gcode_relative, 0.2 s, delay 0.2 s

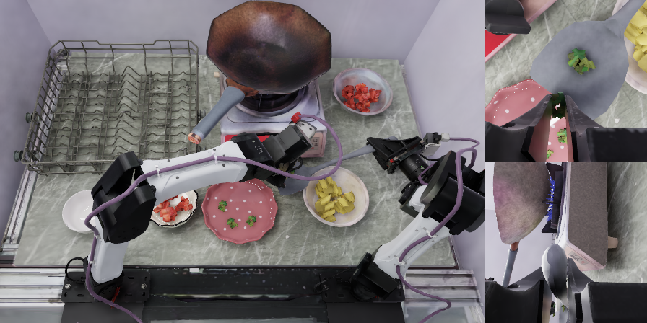R 346 -355 124, 87 49 -3, 5 -16 -99, 13. L 253 -98 120, 48 -34 -81, -59 -81 -1, 15. Camera -179 23 956, 48 -4 -87, -1 -100 4

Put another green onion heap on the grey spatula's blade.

T1 G91 G1 X0.0 Y0.0 Z0.0 A0.0 B0.0 C0.0 S0.0
T2 G91 G1 X0.5 Y-8.9 Z-5.3 A-0.1 B-0.1 C0.0 S0.0
